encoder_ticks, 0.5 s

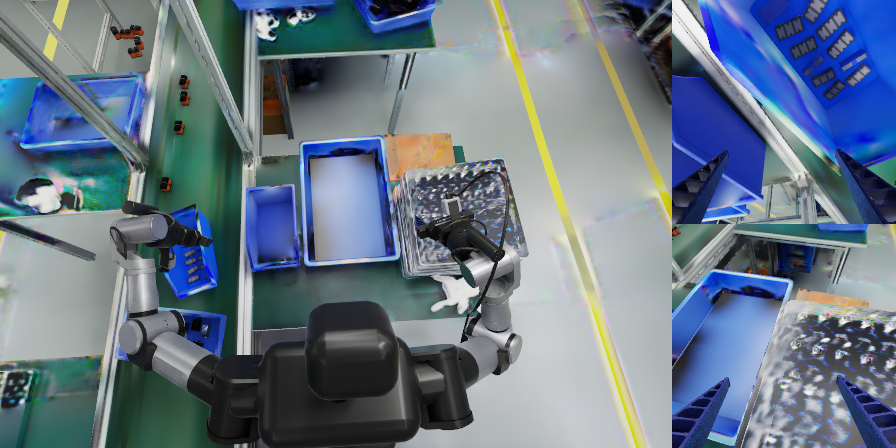R joints -18 -46 -27 -131 -59 90 -82, 442 -320 315, 78 22 -58, 26 -96 -1, 103. L joints -41 65 -4 -70 73 93 -64, 458 436 192, 20 -15 -97, 44 90 -5, 103. Camera 75 -1 1278, 34 -2 -94, -7 -100 0
1842,1519,1735,560,1372,3074,1110,103,1579,2793,1999,1255,2876,3106,1324,103

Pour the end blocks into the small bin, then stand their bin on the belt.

1842,1519,1735,560,1372,3074,1110,103,1444,2767,1872,1363,2814,3156,1050,103
